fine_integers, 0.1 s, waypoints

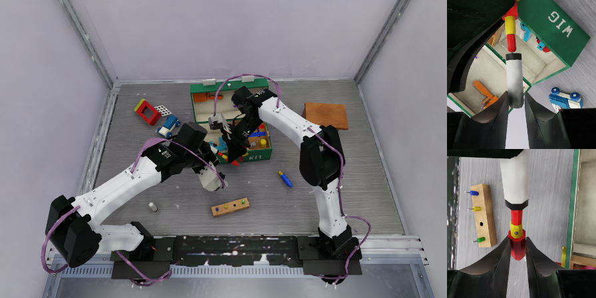R 281 14 134, -38 65 -65, 91 13 -40, 16. L 286 91 192, 45 -44 -77, -39 68 -62, 17. Camera -159 17 955, 50 2 -87, 0 -100 -2
28110,1385,13352,-16446,-16035,-2506,1635,28649,9064,19212,-7623,25723,-8394,1651

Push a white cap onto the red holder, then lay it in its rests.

28067,1323,13310,-16417,-15975,-2590,0,28447,8464,18612,-7601,25806,-8538,0
